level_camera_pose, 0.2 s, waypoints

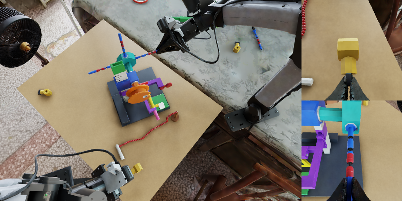R 18 543 403, -82 50 -29, -35 -2 94, 7. L -91 631 -2, 63 71 31, 50 -6 -87, 5. Camera 709, -2 93 37, 100 2 0
R505636351418550471465498594007 L477658250563571531550494413005

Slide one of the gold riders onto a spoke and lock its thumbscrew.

R504636351419550471466498594005 L482649251567569527554479419000
